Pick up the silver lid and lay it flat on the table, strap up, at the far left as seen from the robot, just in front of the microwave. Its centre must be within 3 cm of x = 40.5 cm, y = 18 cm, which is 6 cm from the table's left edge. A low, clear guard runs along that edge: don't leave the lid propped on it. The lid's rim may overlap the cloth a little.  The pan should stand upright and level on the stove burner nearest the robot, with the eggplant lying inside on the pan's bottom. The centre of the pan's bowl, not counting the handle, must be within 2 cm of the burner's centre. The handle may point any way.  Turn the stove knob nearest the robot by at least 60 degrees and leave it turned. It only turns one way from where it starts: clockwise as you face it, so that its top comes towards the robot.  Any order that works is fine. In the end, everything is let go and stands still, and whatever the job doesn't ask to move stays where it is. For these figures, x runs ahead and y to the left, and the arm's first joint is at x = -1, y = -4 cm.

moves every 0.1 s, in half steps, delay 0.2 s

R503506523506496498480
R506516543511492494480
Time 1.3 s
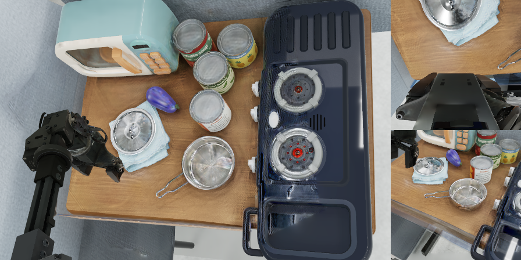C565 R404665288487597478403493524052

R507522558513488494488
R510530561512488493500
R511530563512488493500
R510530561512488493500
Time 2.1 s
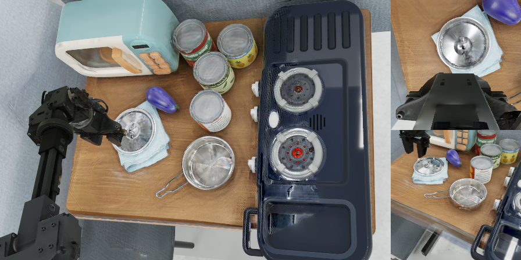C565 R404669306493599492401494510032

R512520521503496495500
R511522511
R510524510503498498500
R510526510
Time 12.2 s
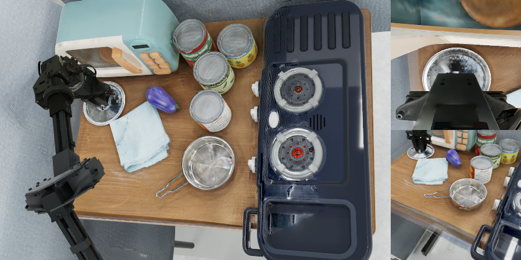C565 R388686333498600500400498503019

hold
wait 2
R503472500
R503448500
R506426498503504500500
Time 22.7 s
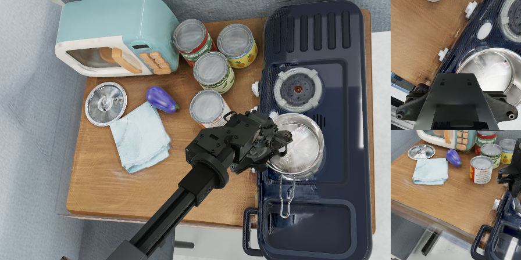C565 R476666289500600499412500452008

R503528498
R502526496497496502492
R501520494
R499516496
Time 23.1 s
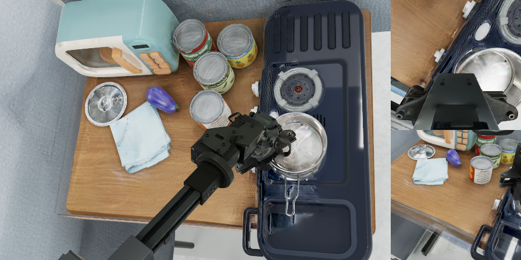C565 R477669290501600500413501451008

R498514497
R496512498
R496512498
R499510498
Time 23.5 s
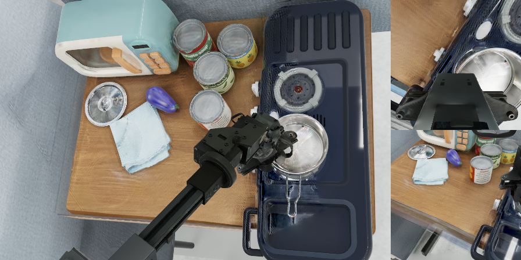C565 R478670290501600500413500450008

R499508498
hold
hold
hold
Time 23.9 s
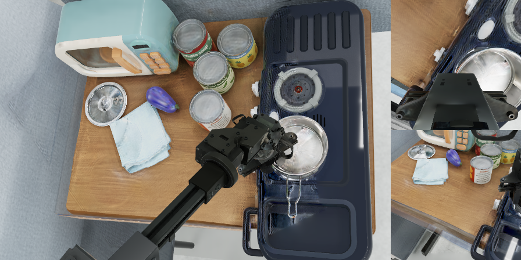C565 R478671289500600499413500450008

hold
R500500500500500500521
R500502500500500500521
R500500500500500500517
hold
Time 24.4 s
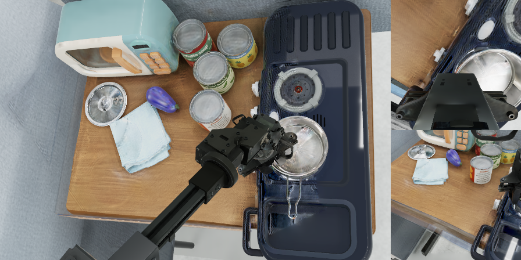C565 R478671289500600499414500450019

hold
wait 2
R500474500
R500448500
R495448504500488497500
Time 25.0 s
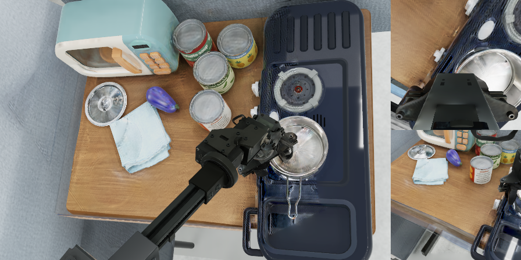C565 R477671289500600499414499450028

R494452512505478491500
R484468515501468489500
R478478517500462487500
R469486519499458488500
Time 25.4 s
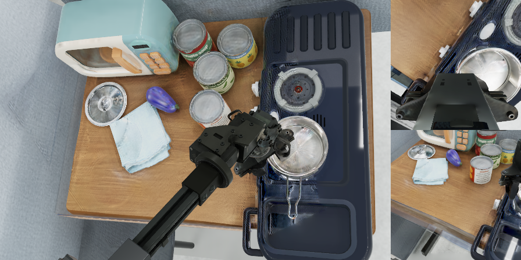C565 R477666289500600498418499443028

R468490520497458487500
R468492520497458487500
R466496522496458488500
R468496520496458488500
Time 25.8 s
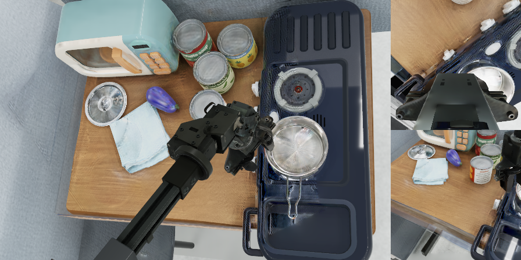C565 R472664292507600497435502424028

R466496522496458488500
R466498519496458488500
R466500519493456488500
R468502520493458488500
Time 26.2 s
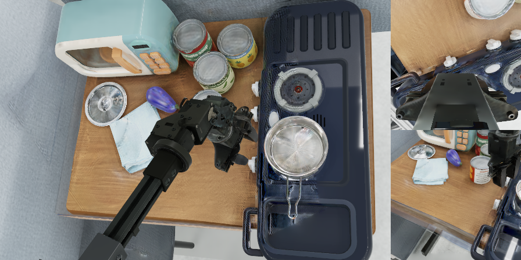C565 R467664295515599496458503409028

R468504520491458489500
R476516519494468492500
R484528515495478494500
R492524509496488495500
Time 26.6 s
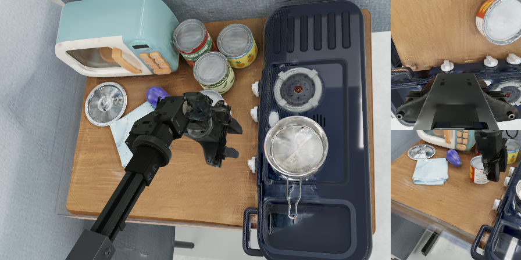C565 R462664297523597497483501401028

R500522503498494497500
R504520502
R507522499
R509520498
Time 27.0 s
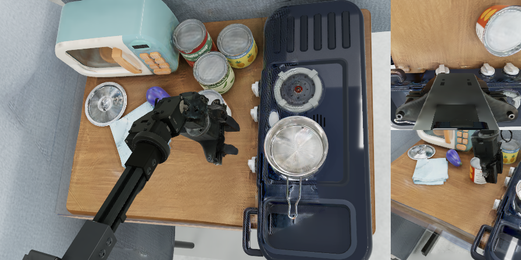C565 R461668299525597498489500401028

R507516499
R509516498
R509516498
R510516497
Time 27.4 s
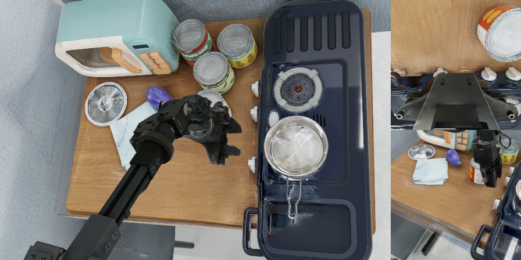C565 R462672299525597498491500400028

R509510498
R506504498
R504502499
R504500499
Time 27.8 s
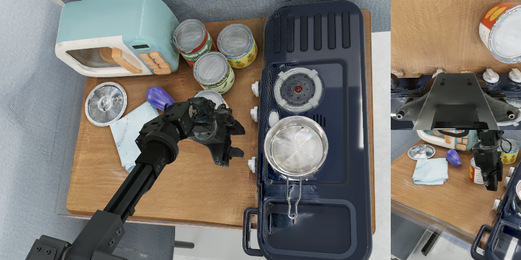C565 R462674299525597498491500400028

R504500499
R504500499
hold
hold
hold
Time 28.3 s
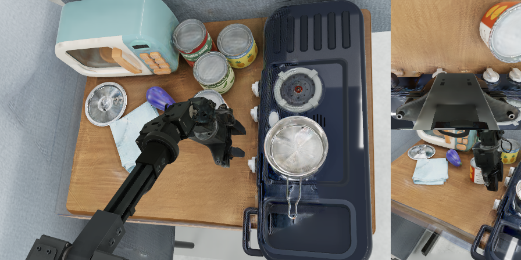C565 R463674299526597497491500400028

R506518498500500500472
R510534497500500500471
R510534487498500501484
R509526483
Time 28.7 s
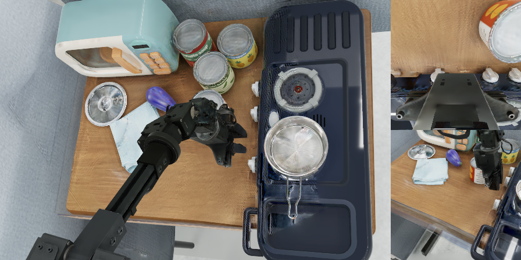C565 R464676299526596499492501400008

R506512482
R502506480
R499502480
R498498481
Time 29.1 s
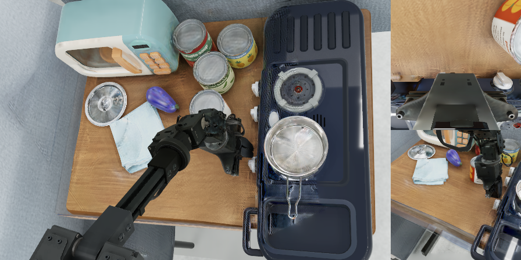C565 R465681296526597497492499400000

R499500476
R497502474
R498504471
R495508468496504501500
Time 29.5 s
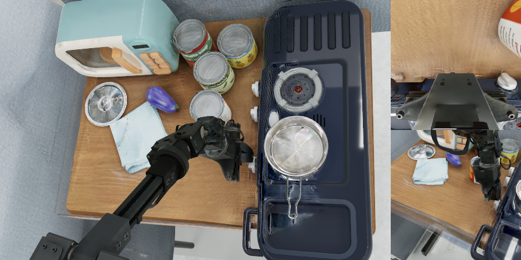C565 R465681294526596501494502400000

R495512468496506501500
R495516468494506502500
R490504475494504502500
R487490480494504502500
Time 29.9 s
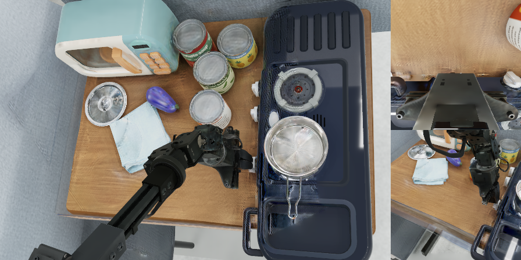C565 R465680291528596502494503400000

R483474488494504502500
R478458502
R475444517
R473434527506498501500
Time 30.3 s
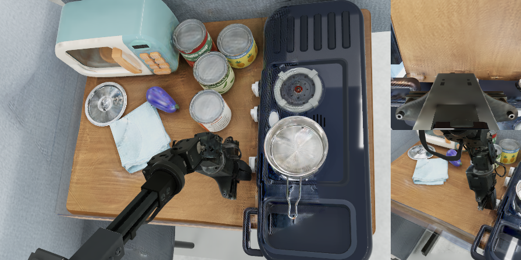C565 R463680286527596494492496400000

R470430534507498499500
R469432532506496501500
R476454524506496501500
R486476514506496501500
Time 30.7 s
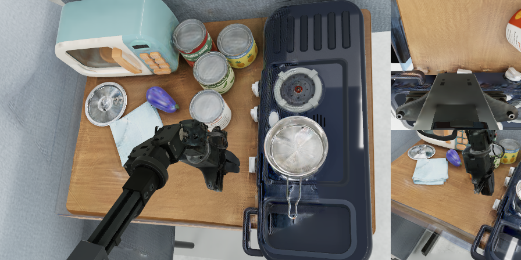C565 R460670289527596493490496401000

R489488506
R492488506
R492488506
R491488505
R494492505
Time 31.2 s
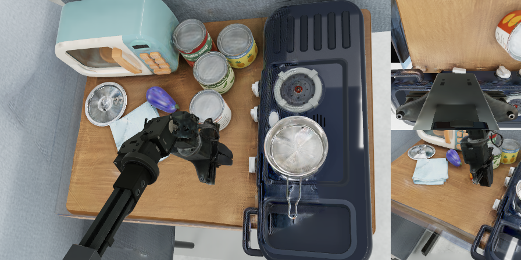C565 R459667291527596495490497400000

R495494504
hold
hold
hold
